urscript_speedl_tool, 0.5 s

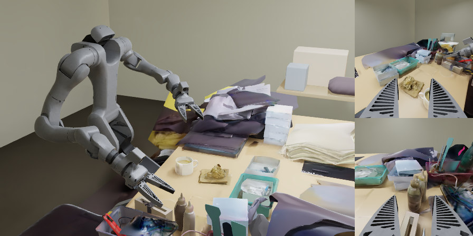R -44 772 1252, 80 47 -36, -41 0 -91, 92. L 82 662 1806, 33 33 -89, -94 0 -34, 80. Camera 892, 0 34 94, 100 0 0

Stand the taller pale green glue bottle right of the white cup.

speedl(in_tool([-0.001, 0.001, 0.059, 0.00, 0.00, 0.00]), a=5) # right
rq_move(77) # right
speedl(in_tool([0.000, 0.000, 0.000, 0.00, 0.00, 0.00]), a=5) # left
rq_move(82) # left
